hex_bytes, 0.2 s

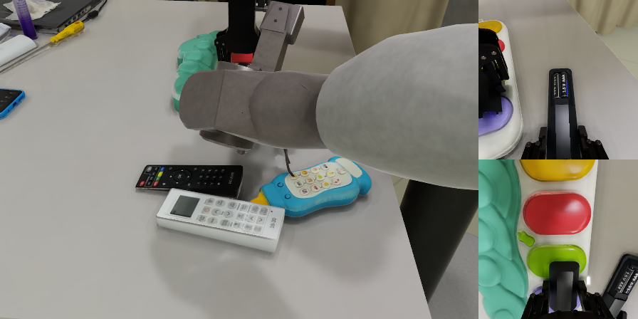R 7 371 684, 0 100 0, 99 0 -14, 37. L 76 404 590, 34 57 75, 91 0 -42, 40. Camera 417, 0 64 77, 100 -1 0

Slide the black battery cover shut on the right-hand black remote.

8149457E27FB8098F58A5800800800800800800FFF
